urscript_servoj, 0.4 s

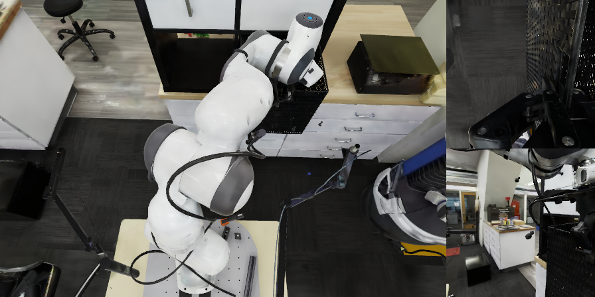R joints -26 5 -7 -105 2 115 58, 512 -329 315, 8 -3 -100, 100 -3 8, 9. Camera -78 -105 1047, 45 0 -89, 1 -100 0
servoj([-0.4599, 0.0851, -0.1217, -1.8346, 0.0264, 2.0063, 1.0099])
rq_move(228)

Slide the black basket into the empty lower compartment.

servoj([-0.4312, 0.2966, -0.1007, -1.5515, 0.0380, 1.9299, 1.0700])
rq_move(254)
